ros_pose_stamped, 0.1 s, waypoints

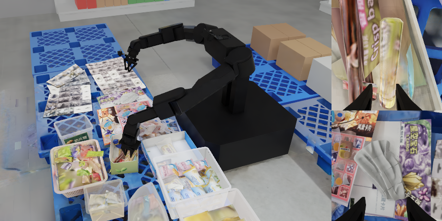R 425 -495 232, 44 26 -86, 17 -96 -20, 47. L 601 161 71, 15 -6 -99, -76 63 -15, 27. Camera 867 1484 1270, -28 -78 -56, -94 34 0
right_pose: {position: {x: 0.4253, y: -0.4951, z: 0.2315}, orientation: {x: -0.962, y: -0.059, z: -0.236, w: 0.121}}
right_gripper: {position: 0.0472}
left_pose: {position: {x: 0.6010, y: 0.1611, z: 0.0713}, orientation: {x: -0.427, y: 0.901, z: -0.057, w: 0.055}}
left_gripper: {position: 0.0270}

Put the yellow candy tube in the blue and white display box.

right_pose: {position: {x: 0.4252, y: -0.4951, z: 0.2313}, orientation: {x: -0.963, y: -0.055, z: -0.237, w: 0.118}}
right_gripper: {position: 0.0481}
left_pose: {position: {x: 0.5999, y: 0.1614, z: 0.0692}, orientation: {x: -0.428, y: 0.901, z: -0.054, w: 0.050}}
left_gripper: {position: 0.0268}
